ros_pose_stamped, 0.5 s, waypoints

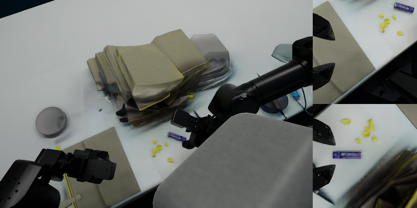R 232 -111 73, 18 18 -97, 70 -71 0, 42. L 257 218 120, -14 -21 -97, -82 58 0, 49. Camera 158 59 860, 31 -15 -94, -44 -90 0
right_pose: {position: {x: 0.2321, y: -0.1114, z: 0.0734}, orientation: {x: -0.917, y: -0.376, z: -0.121, w: 0.048}}
right_gripper: {position: 0.0421}
left_pose: {position: {x: 0.2570, y: 0.2182, z: 0.1198}, orientation: {x: 0.455, y: -0.881, z: 0.061, w: 0.114}}
left_gripper: {position: 0.0491}

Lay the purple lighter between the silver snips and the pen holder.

right_pose: {position: {x: 0.2519, y: -0.0923, z: 0.0302}, orientation: {x: -0.917, y: -0.376, z: -0.120, w: 0.049}}
right_gripper: {position: 0.0424}
left_pose: {position: {x: 0.2569, y: 0.2182, z: 0.1199}, orientation: {x: 0.455, y: -0.881, z: 0.061, w: 0.114}}
left_gripper: {position: 0.0502}
